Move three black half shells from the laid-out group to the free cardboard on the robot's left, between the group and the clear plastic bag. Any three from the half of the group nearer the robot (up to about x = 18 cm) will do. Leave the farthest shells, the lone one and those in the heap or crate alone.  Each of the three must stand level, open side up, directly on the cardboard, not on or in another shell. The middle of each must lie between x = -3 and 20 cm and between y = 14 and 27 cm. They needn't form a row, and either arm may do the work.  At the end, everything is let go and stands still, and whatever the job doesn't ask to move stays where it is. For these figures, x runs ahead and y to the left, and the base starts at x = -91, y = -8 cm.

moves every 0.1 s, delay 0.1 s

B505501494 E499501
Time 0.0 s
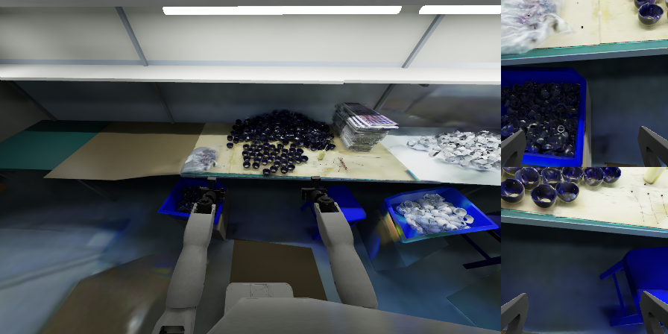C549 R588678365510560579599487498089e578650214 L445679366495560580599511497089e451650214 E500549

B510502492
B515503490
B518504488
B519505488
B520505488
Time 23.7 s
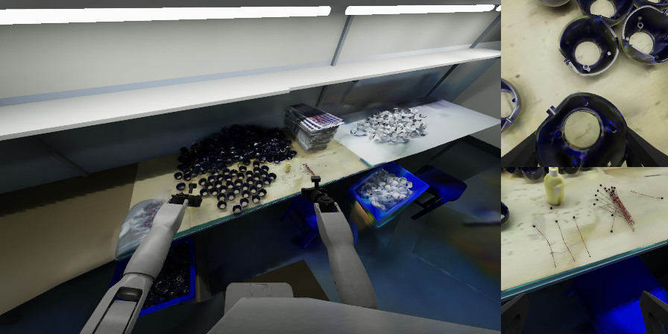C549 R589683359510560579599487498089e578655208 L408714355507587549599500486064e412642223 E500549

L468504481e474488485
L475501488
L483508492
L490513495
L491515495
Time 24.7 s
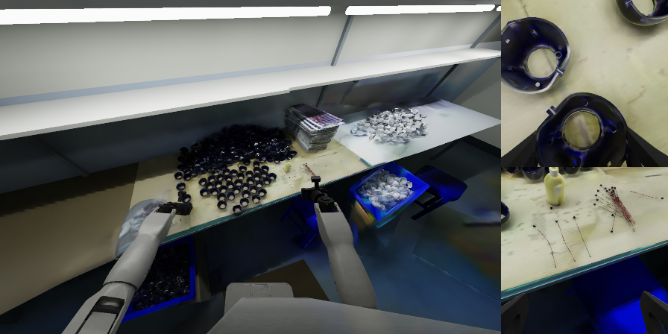C549 R589683359510560579599487498089e578655208 L395722347507587549599500487064e404639219 E500549

L500506503e497498504
L500502504
L496500504
L497501505
L498501504501500501526
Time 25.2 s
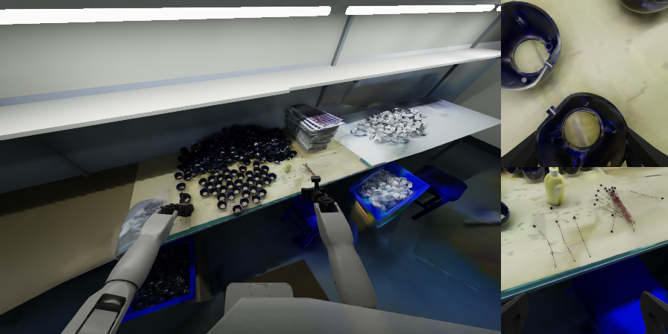C549 R589683359510560579599487498089e578655208 L396726347507587548599499486064e404639220 E500549

L498499504501500501526
L500498503501500500517
L500498503
L500499502
L499499502
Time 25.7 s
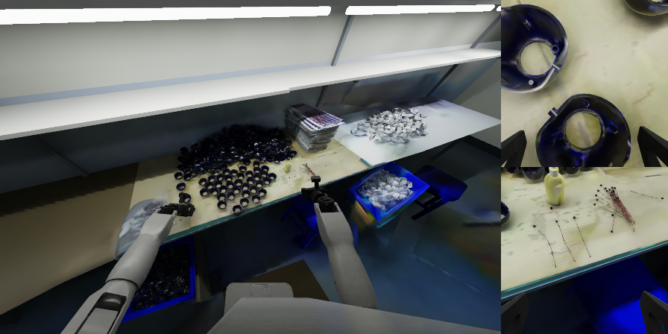C549 R589683359510560579599487498089e578655208 L395726347507587549599500486089e404639220 E500549

hold
hold
hold
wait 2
L500494496
L499487493
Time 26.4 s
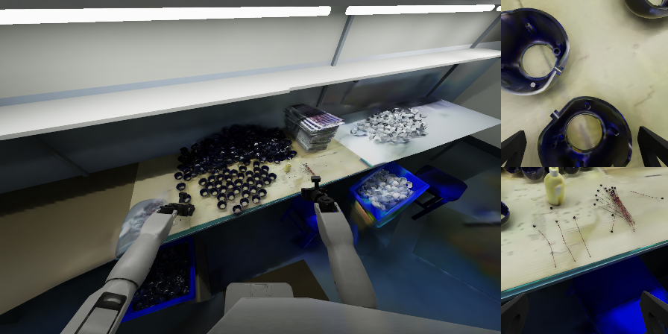C549 R589683359510560579599487498089e578655208 L395725348507586550599500486089e403638218 E500549

L500475484
L496467476
L510474480
L526486487
L538493493
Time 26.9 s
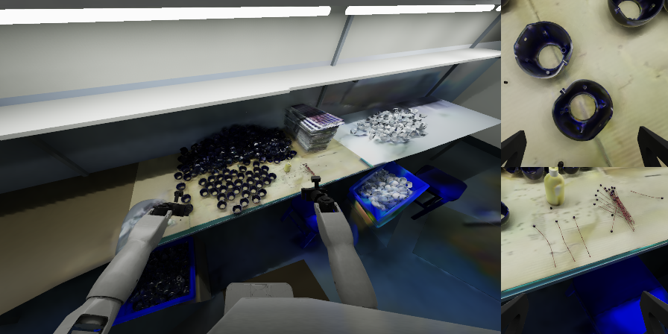C549 R588683359510560579599487498089e578655208 L396712342505586550599502487089e400637211 E500549

L544497498e510506496
L540502501e510506501
L538503503
L522499505
L526498507
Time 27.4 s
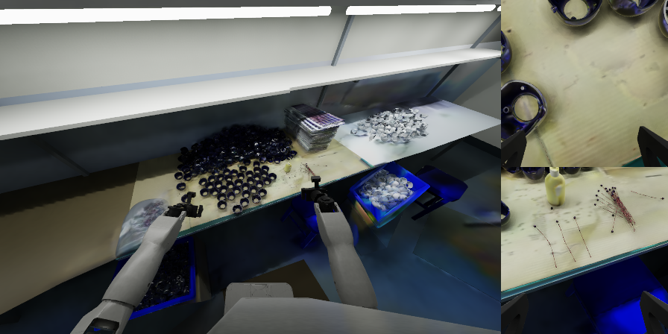C549 R589683359510560579599487498089e578655208 L416712342507586550599500487089e406641209 E500549

L530500505
L537501506e511506507
L531501504e503501506
L527499505
L522498507
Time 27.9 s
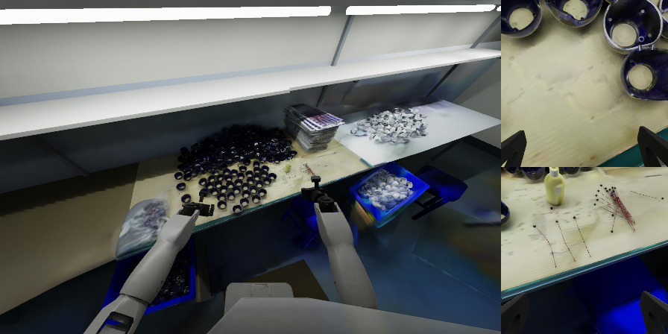C549 R589683359510560579599487498089e578655208 L430714343508587549599499486089e411643212 E500549

L532499508
L531501504e508503507
L525501501e502500506
L513499504
L508496507
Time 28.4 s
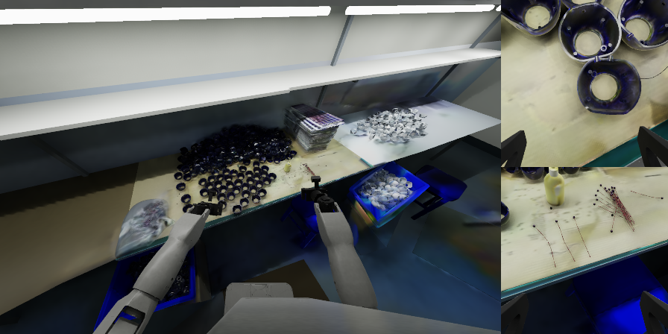C549 R589683359510560579599487498089e578655208 L442715345507587549599500486089e416645214 E500549

L513497505
L515500502e498498506
L513502500e493496507
L505499502
L496496505
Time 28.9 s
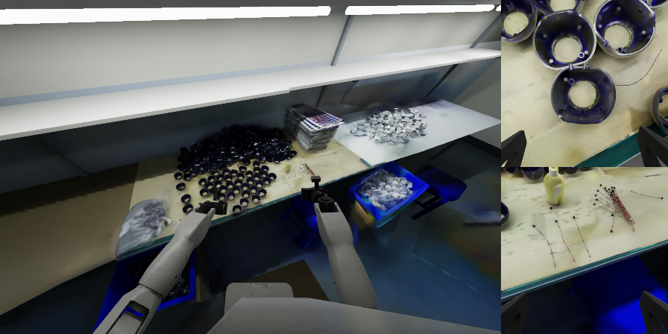C549 R589683359510560579599487498089e578655208 L449715346508587549599499486089e416645217 E500549

L501497504
L506499502e493496506
L507500501e491495507
L504499501
L494497503
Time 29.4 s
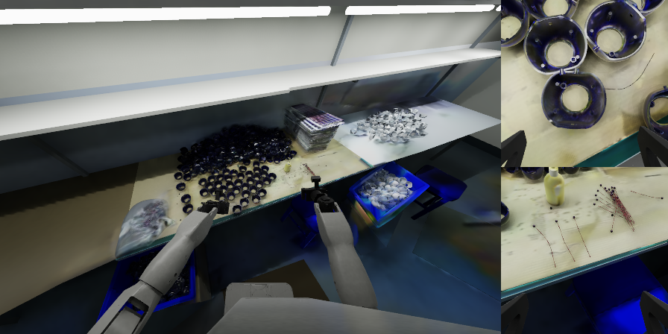C549 R589683359510560579599487498089e578655208 L452715346508587549599499486089e415644219 E500549

L496498502
L498499501
L498499501
L498499501
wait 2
L498510507
L498521514500500501500
L500525516
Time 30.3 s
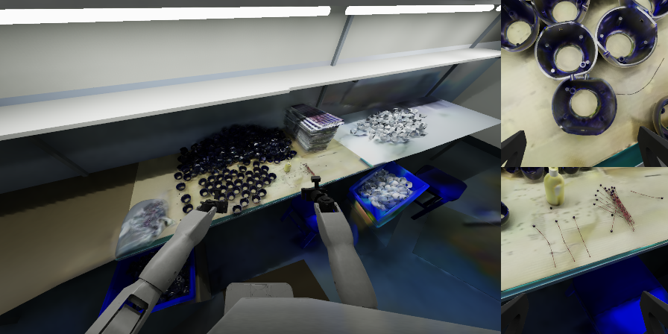C549 R589683359510560579599487498089e578655208 L448718350505587550599502487089e415644221 E500549

L506523515
L507517510e503498517
L505512507e499497514
L500504504500500500495
L496500504500499501495
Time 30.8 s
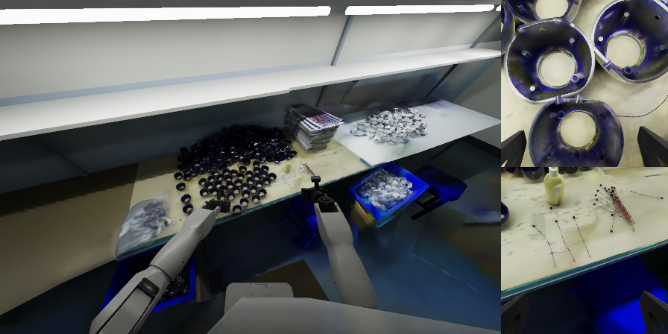C549 R589683359510560579599487498089e578655208 L451726354507587549599500486087e417644228 E500549

L499500501500500501491
L501501499500500500491
L501501498500500500491
L502501498499500500491
L501501498499500500491
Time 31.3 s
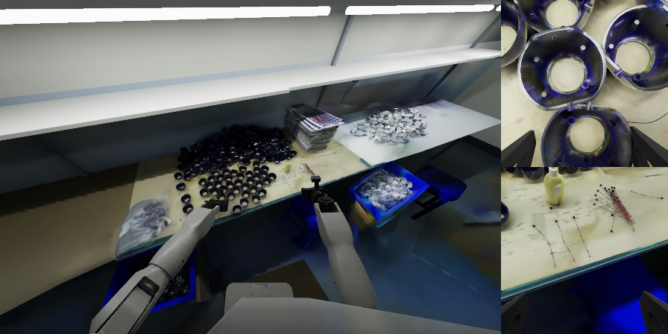C549 R589683359510560579599487498089e578655208 L450725355505587550599502487070e417644229 E500549

L500500500500500500491
L501501499500500500491
L501501499500500500491
L501500499500500500495
L500500500500500500495
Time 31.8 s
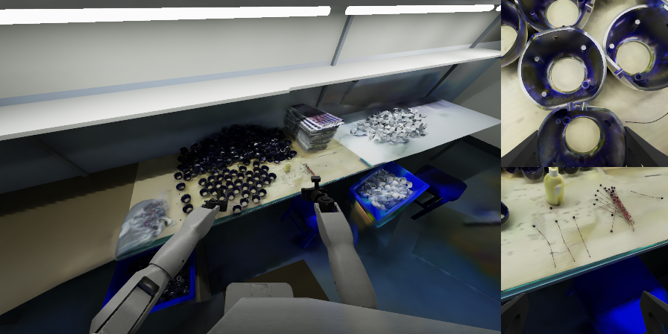C549 R589683359510560579599487498089e578655208 L450725355505587550599502487064e417644229 E500549

L500494499500500500495
L500486500500500500506
L497475498
L491470497
L491480497e482491496
